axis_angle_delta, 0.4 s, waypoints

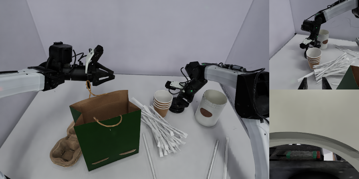R 487 -228 46, 16 31 -94, -90 43 -1, 77. L 375 102 289, 23 -95 -21, -97 -24 0, 22. Camera -149 14 676, 75 -1 -66, 2 -100 3

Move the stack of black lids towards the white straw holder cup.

right position: -1.6 -1.9 -0.6; rotation: -0.67 0.48 -0.56 12.7; gripper: 7.5
left gripper: 2.2
